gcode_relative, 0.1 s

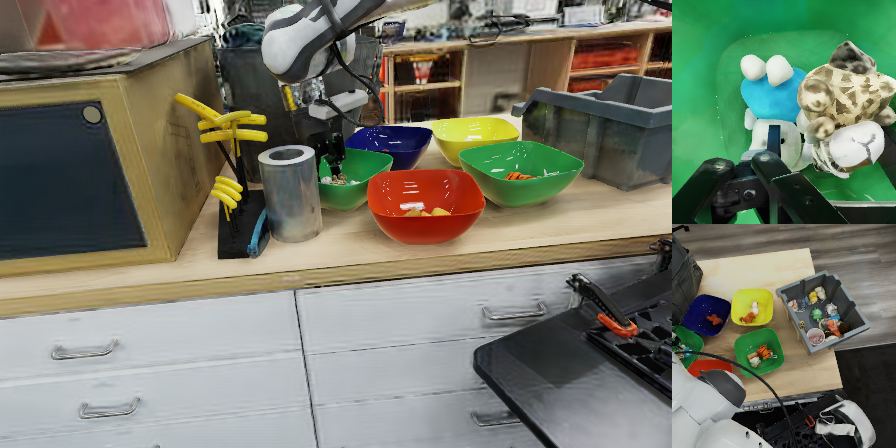R 673 273 42, -20 -11 -97, -44 90 -1, 59. Camera -100 578 397, 81 -33 -48, -41 -91 -8

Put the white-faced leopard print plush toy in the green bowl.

G91 G1 X0.0 Y0.2 Z4.8 A0.0 B0.0 C0.0 S60.3
